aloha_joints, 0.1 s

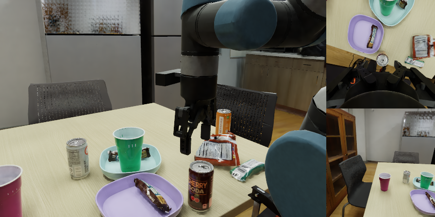R joints -200 -100 143 -132 -90 -33, 341 18 161, 0 0 -100, 22 -98 0, 85. Camera 17 401 389, 72 -63 -28, -66 -75 0
[-3.493, -1.749, 2.488, -2.307, -1.568, -0.574, 1.00]

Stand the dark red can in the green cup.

[-3.534, -1.769, 2.526, -2.325, -1.569, -0.651, 1.00]
